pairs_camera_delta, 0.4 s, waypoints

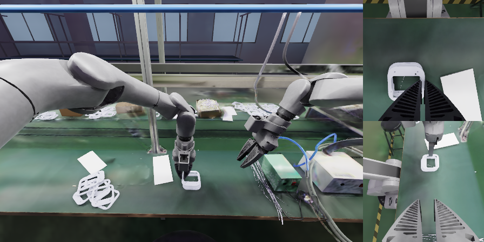R 259 174 627, -41 79 46, -1 -50 86, 32. L 6 270 717, -3 85 53, -100 -5 2, 6. Base. Camera 627, 0 -86 -51

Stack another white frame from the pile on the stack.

R: position x=+0 y=+0 z=+0 rotation rx=+0.0 ry=+0.0 rz=-0.1 grip=+1 | L: position x=+3 y=+3 z=+3 rotation rx=+0.1 ry=-0.8 rz=-0.5 grip=-6
